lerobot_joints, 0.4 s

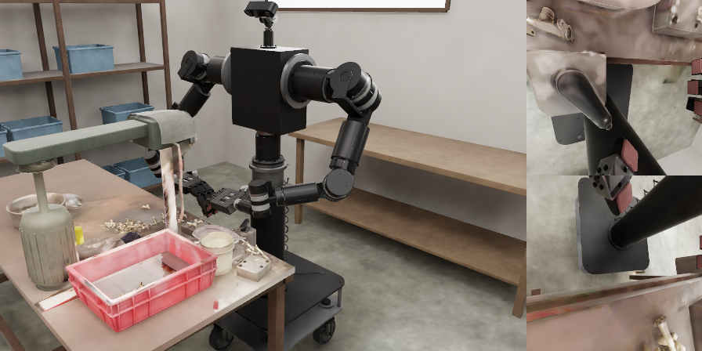R joints 110 -56 -131 -61 -40 -77 68, 226 -266 17, -77 57 -29, 64 67 -39, 117, tips -37 84 167, 64 209 226, 56 233 198, 60 250 164. L joints 55 84 143 62 62 55 74, 247 13 64, -91 -38 -14, -39 71 59, 117, tips -32 -92 165, 50 -216 211, 37 -239 184, 38 -256 151. Torso joints 65. Base. Camera 1502 1406 924, -67 -66 -34, -70 71 0
{"right_j1.pos": 110.4, "right_j2.pos": -56.3, "right_j3.pos": -130.6, "right_j4.pos": -60.6, "right_j5.pos": -39.9, "right_j6.pos": -77.4, "right_j7.pos": 67.9, "right_grip.pos": 100, "right_thumb_x.pos": -37.4, "right_thumb_y.pos": 84.0, "right_thumb_z.pos": 167.5, "right_index_x.pos": 63.8, "right_index_y.pos": 208.8, "right_index_z.pos": 225.7, "right_middle_x.pos": 56.0, "right_middle_y.pos": 232.6, "right_middle_z.pos": 198.0, "right_ring_x.pos": 59.6, "right_ring_y.pos": 250.1, "right_ring_z.pos": 164.4, "left_j1.pos": 54.5, "left_j2.pos": 83.8, "left_j3.pos": 143.5, "left_j4.pos": 62.3, "left_j5.pos": 61.8, "left_j6.pos": 55.1, "left_j7.pos": 74.4, "left_grip.pos": 96, "left_thumb_x.pos": -32.5, "left_thumb_y.pos": -91.5, "left_thumb_z.pos": 164.7, "left_index_x.pos": 49.5, "left_index_y.pos": -216.0, "left_index_z.pos": 210.6, "left_middle_x.pos": 36.5, "left_middle_y.pos": -239.2, "left_middle_z.pos": 184.0, "left_ring_x.pos": 37.8, "left_ring_y.pos": -256.4, "left_ring_z.pos": 151.0, "t1.pos": 65.2, "forward.pos": 0.0, "left.pos": 0.0, "turn_left.pos": 0.0}

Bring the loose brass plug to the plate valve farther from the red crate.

{"right_j1.pos": 108.5, "right_j2.pos": -56.9, "right_j3.pos": -129.6, "right_j4.pos": -63.9, "right_j5.pos": -40.1, "right_j6.pos": -73.2, "right_j7.pos": 68.7, "right_grip.pos": 100, "right_thumb_x.pos": -37.4, "right_thumb_y.pos": 84.3, "right_thumb_z.pos": 166.9, "right_index_x.pos": 64.2, "right_index_y.pos": 208.9, "right_index_z.pos": 225.9, "right_middle_x.pos": 55.9, "right_middle_y.pos": 232.6, "right_middle_z.pos": 198.1, "right_ring_x.pos": 60.3, "right_ring_y.pos": 250.2, "right_ring_z.pos": 164.5, "left_j1.pos": 52.5, "left_j2.pos": 82.6, "left_j3.pos": 143.2, "left_j4.pos": 61.4, "left_j5.pos": 60.2, "left_j6.pos": 58.5, "left_j7.pos": 74.3, "left_grip.pos": 96, "left_thumb_x.pos": -32.4, "left_thumb_y.pos": -91.2, "left_thumb_z.pos": 165.4, "left_index_x.pos": 49.5, "left_index_y.pos": -216.0, "left_index_z.pos": 210.6, "left_middle_x.pos": 36.8, "left_middle_y.pos": -239.2, "left_middle_z.pos": 184.0, "left_ring_x.pos": 37.7, "left_ring_y.pos": -256.0, "left_ring_z.pos": 150.7, "t1.pos": 65.2, "forward.pos": 0.0, "left.pos": 0.0, "turn_left.pos": 0.0}
